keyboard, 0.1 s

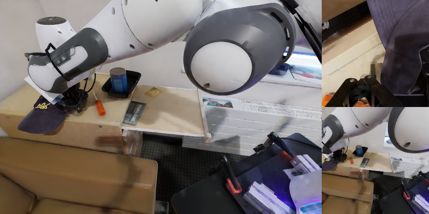R -337 452 498, -17 98 11, -81 -20 55, 61. Camera 478, 4 66 75, 100 -6 0

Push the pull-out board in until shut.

> x1
